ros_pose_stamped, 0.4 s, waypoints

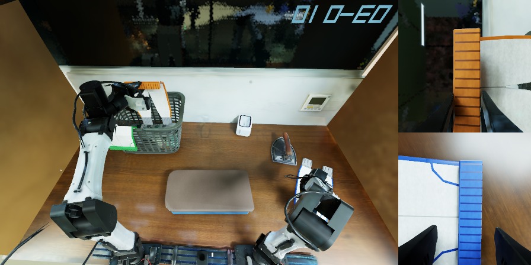R 161 -503 39, -19 -38 -90, -87 50 -3, 61. L 494 222 481, 89 -46 -6, -6 0 -100, 27. Camera -63 -19 862, 65 2 -76, 1 -100 -2
right_pose: {position: {x: 0.1609, y: -0.5030, z: 0.0392}, orientation: {x: 0.485, y: -0.847, z: 0.120, w: 0.183}}
right_gripper: {position: 0.0609}
left_pose: {position: {x: 0.4936, y: 0.2220, z: 0.4809}, orientation: {x: -0.388, y: 0.614, z: -0.592, w: 0.349}}
left_gripper: {position: 0.0266}

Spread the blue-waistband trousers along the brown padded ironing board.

right_pose: {position: {x: 0.1543, y: -0.5061, z: 0.0188}, orientation: {x: 0.494, y: -0.842, z: 0.102, w: 0.189}}
right_gripper: {position: 0.0598}
left_pose: {position: {x: 0.4873, y: 0.2178, z: 0.4810}, orientation: {x: -0.380, y: 0.613, z: -0.596, w: 0.354}}
left_gripper: {position: 0.0000}
